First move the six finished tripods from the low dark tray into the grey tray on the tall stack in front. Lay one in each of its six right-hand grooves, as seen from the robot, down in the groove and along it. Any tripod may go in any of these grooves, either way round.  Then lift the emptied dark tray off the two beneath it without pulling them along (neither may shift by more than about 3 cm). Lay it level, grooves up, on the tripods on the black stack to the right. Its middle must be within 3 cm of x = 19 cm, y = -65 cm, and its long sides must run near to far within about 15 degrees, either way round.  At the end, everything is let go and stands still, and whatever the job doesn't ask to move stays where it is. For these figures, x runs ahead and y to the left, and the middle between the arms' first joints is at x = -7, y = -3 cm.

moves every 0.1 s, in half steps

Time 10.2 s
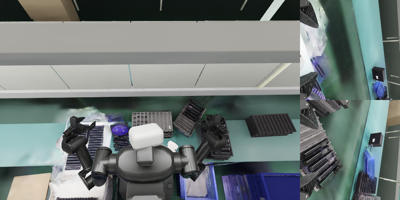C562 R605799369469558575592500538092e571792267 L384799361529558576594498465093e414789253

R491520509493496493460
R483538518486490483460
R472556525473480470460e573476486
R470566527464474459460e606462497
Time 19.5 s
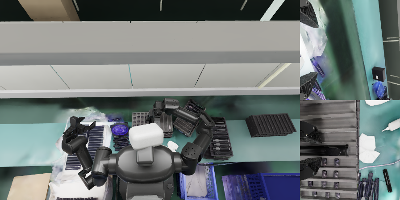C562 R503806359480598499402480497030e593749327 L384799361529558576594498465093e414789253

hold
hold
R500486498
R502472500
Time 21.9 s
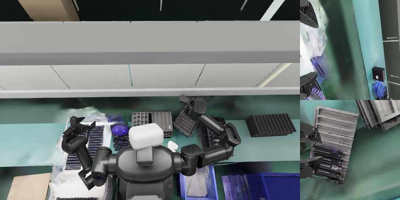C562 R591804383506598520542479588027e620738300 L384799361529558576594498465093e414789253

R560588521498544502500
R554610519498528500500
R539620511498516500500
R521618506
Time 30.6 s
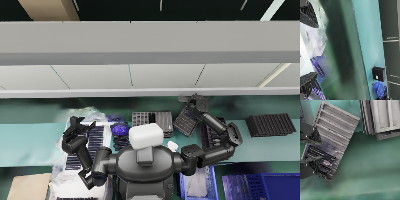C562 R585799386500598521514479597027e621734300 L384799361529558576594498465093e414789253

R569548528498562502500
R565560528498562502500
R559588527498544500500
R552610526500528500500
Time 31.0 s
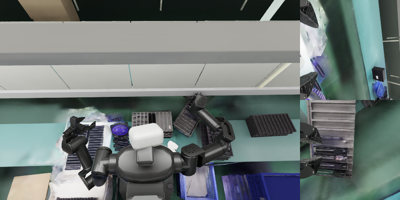C562 R600814394508598520553479582027e615743306 L384799361529558576594498465093e414789253

R537618511498516500500
R521614506498506500500
R508584501e476548498
R504558498e480536498
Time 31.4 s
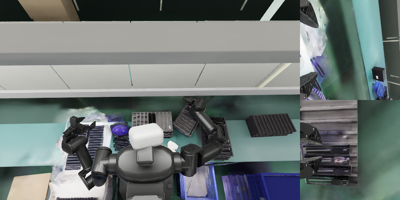C562 R605832395509598519557479580027e610752307 L384799361529558576594498465093e414789253

R500526500
R500508500
hold
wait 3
R500512504
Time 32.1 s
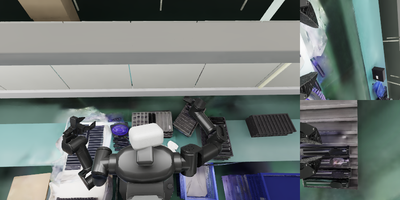C562 R605836396509598518557480580027e609754307 L384799361529558576594498465093e414789253

R503526508
R502532504
R502530502
R502522500
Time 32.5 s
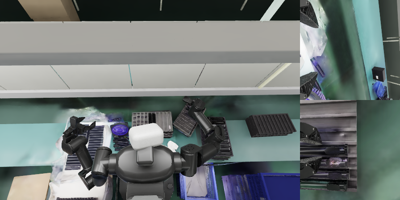C562 R605841397509598519557479580027e607756308 L384799361529558576594498465093e414789253

R502516500
R500508500498500502487
R502504500500500500487
R502502500500500500490
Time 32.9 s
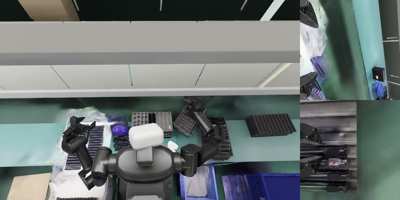C562 R605842397508598518557480580025e606757308 L384799361529558576594498465093e414789253

R502502498500500500490
R502502498500500500490
R502486498
R502470498
R500432500
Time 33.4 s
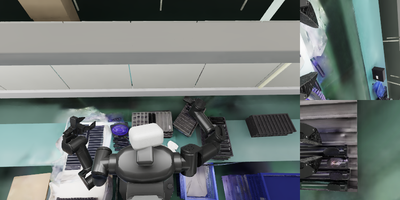C562 R605838396508598517558481580025e608754307 L384799361529558576594498465093e414789253

R500404504500496498490
R497382506504470498490
R490378501504450500490
R481386490502442498490
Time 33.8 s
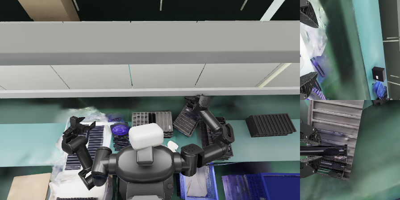C562 R603816396504598520536480591025e616744303 L384799361529558576594498465093e414789253

R469396485502436498490e537452463
R452412476502434498490e527462466
R445422473502438498490
R427442464500436500490
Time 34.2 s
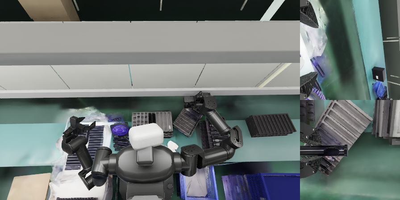C562 R591799391494598520488480597025e622735297 L384799361529558576594498465093e414789253

R421452465502436500490
R414470459502436498490
R410480460502436498490
R408492458500436500490
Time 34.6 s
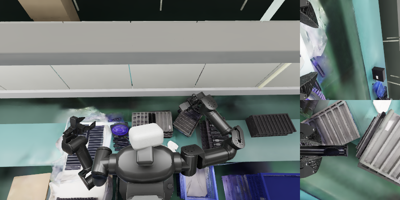C562 R573794383486598516444479580025e622734297 L384799361529558576594498465093e414789253

R404498458500436500490
R404500456500436500490
R404500458500434500490
R406502460500436498490
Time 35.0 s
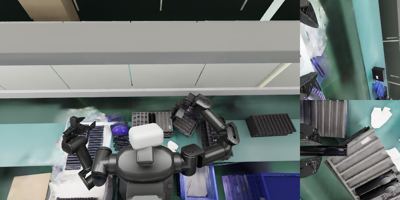C562 R553794373481598508413480545025e618739304 L384799361529558576594498465093e414789253

R406502460502436500490
R400502459502436500490
R400502459500438498490
R394504455500458500490
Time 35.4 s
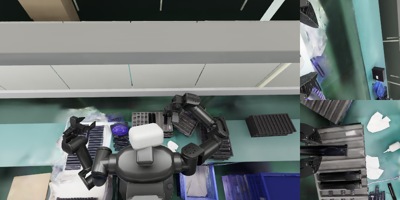C562 R532795364480598500402480504025e608745315 L384799361529558576594498465093e414789253

R394508455500480500490e461504542
R429522466500490500490e480494524
R466534483
R492524495
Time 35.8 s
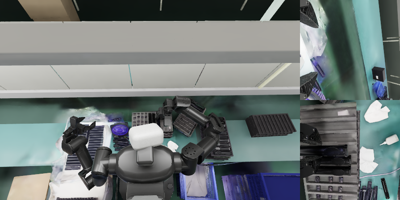C562 R520799359480598498402480497025e603746320 L384799361529558576594498465093e414789253

R495508494
hold
hold
R500514496
R499528494
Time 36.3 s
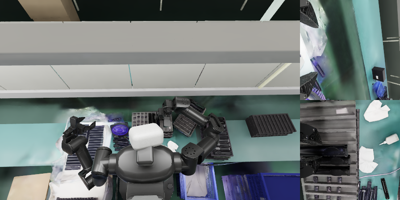C562 R519801359480598499402480497025e603746320 L384799361529558576594498465093e414789253

R501532494
R502528496e506490499
R502520500e506484503
R508512503
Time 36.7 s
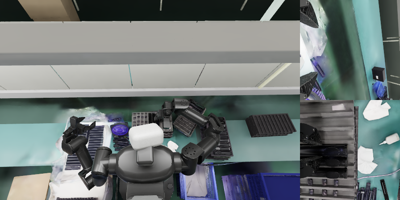C562 R519805358479598498402479497025e604746319 L384799361529558576594498465093e414789253

R506508503502502498514
R506508503500502498505
R506506499
R504502500
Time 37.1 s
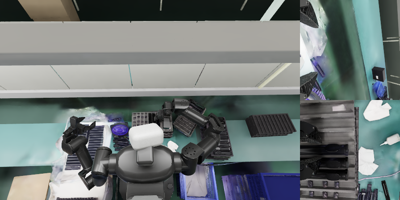C562 R519806358480598498402480497030e604746319 L384799361529558576594498465093e414789253

hold
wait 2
R502486500
R500472500
R521450514502504500500
